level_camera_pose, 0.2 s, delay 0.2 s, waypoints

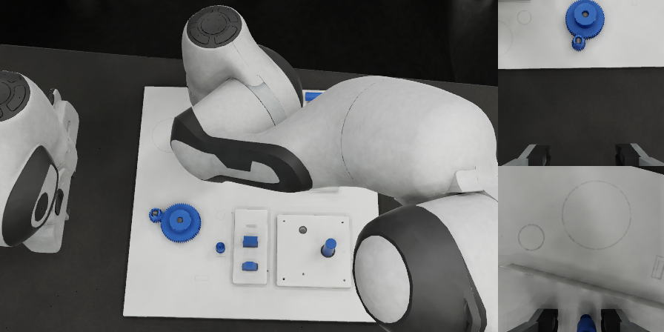R -44 990 477, 0 100 0, -23 0 97, 32. L -260 904 333, 0 100 -1, -3 -1 -100, 48. Camera 1021, 0 92 38, 100 0 0
R489748369500600500477500597032 L435726333500600499497499400048

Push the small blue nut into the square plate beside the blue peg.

R488745371499600501477499597033 L435726333500600500497500400050
